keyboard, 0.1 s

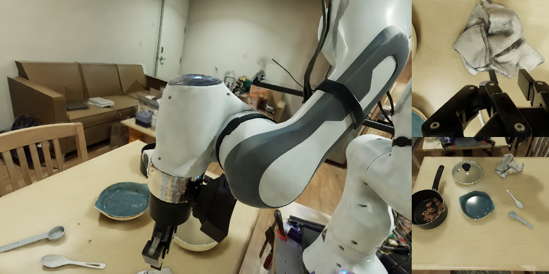R -10 387 280, -1 100 -1, -23 -1 -97, 32. Camera 572, 8 40 91, 98 -20 0

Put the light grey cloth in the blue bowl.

> f2 s5 q1
